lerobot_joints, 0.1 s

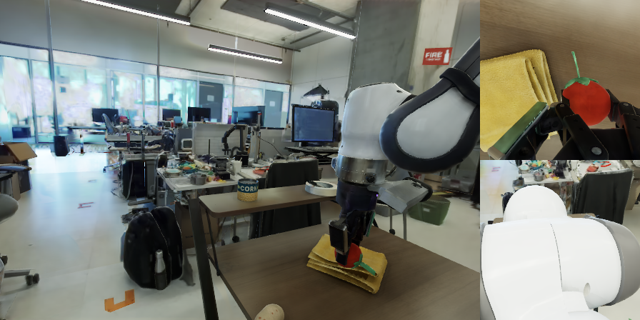R joints 1 37 12 -114 -19 151 12, 589 135 97, 3 -3 -100, -25 97 -3, 44. Camera 277 547 371, 89 -42 -17, -42 -91 5
{"j1.pos": 0.6, "j2.pos": 37.1, "j3.pos": 11.9, "j4.pos": -114.1, "j5.pos": -19.4, "j6.pos": 150.8, "j7.pos": 12.2, "grip.pos": 50}

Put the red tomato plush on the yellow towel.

{"j1.pos": -3.6, "j2.pos": 40.3, "j3.pos": 14.0, "j4.pos": -107.7, "j5.pos": -17.0, "j6.pos": 146.3, "j7.pos": 5.6, "grip.pos": 4}
